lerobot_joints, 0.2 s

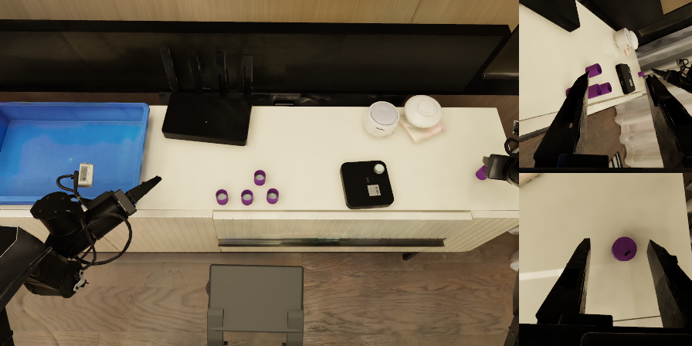R joints -27 123 -117 14 20 -2, 575 -527 89, 66 -8 -74, -11 -99 1, 42. L joints -8 105 -40 -79 -38 -48, 471 207 145, 73 -68 -13, -25 -43 87, 41. Camera 150 1 854, 44 0 -90, 3 -100 2
{"right_j1.pos": -26.8, "right_j2.pos": 122.6, "right_j3.pos": -116.6, "right_j4.pos": 14.2, "right_j5.pos": 20.1, "right_j6.pos": -2.4, "right_grip.pos": 41, "left_j1.pos": -8.2, "left_j2.pos": 105.1, "left_j3.pos": -40.2, "left_j4.pos": -79.4, "left_j5.pos": -38.3, "left_j6.pos": -47.6, "left_grip.pos": 41}

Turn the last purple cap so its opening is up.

{"right_j1.pos": -26.7, "right_j2.pos": 123.9, "right_j3.pos": -116.8, "right_j4.pos": 13.7, "right_j5.pos": 19.4, "right_j6.pos": -2.1, "right_grip.pos": 41, "left_j1.pos": -8.2, "left_j2.pos": 105.1, "left_j3.pos": -40.2, "left_j4.pos": -79.4, "left_j5.pos": -38.3, "left_j6.pos": -47.6, "left_grip.pos": 41}
